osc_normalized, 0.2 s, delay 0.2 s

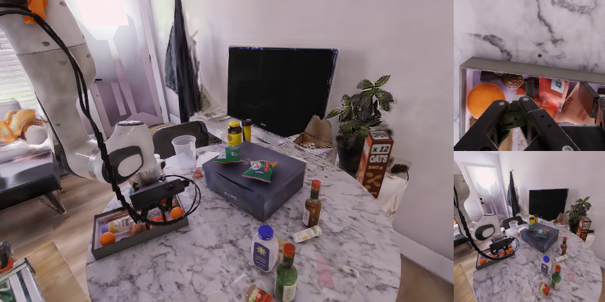R 385 119 52, -3 -2 -100, -96 29 3, 53. Camera 150 -427 588, 66 59 -47, 64 -76 -6

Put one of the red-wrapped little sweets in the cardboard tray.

[0.001, 0.002, 0.001, -0.002, 0.002, -0.005, -0.20]
